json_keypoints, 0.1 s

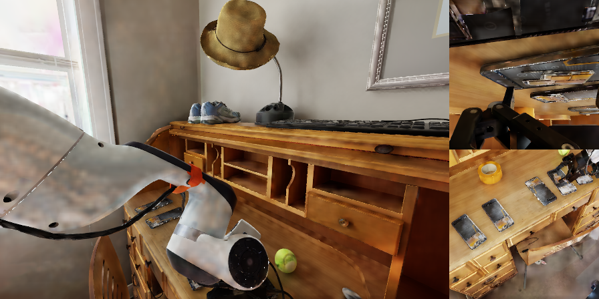R 624 -320 197, 52 58 -63, -74 67 1, 84. Camera 232 -642 638, 78 60 -19, 61 -79 0
{"arm": {"points": [561.6, -389.1, 273.1, 662.4, -354.9, 197.0, 585.1, -284.7, 197.8]}}

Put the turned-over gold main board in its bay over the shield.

{"arm": {"points": [563.0, -387.7, 285.8, 663.4, -354.4, 208.8, 586.1, -284.2, 209.1]}}
